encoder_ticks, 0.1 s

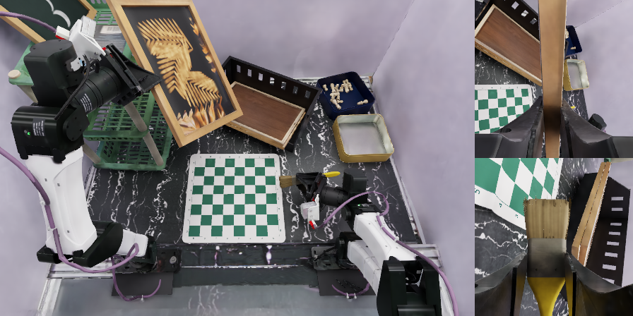R joints 0 49 9 -1 -60 -107, 223 -177 91, 39 86 -34, 42 16 89, 37. L joints -7 82 134 -70 20 -37, 273 200 509, 86 -43 -28, -15 -73 66, 14. Camera -183 15 948, 50 1 -86, -1 -100 -2
2048,2605,2148,2035,1371,828,37,1973,2978,3569,1246,2272,1622,14

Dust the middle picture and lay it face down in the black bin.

2092,2530,2174,1970,1423,851,0,1889,2954,3504,1213,2230,1645,0
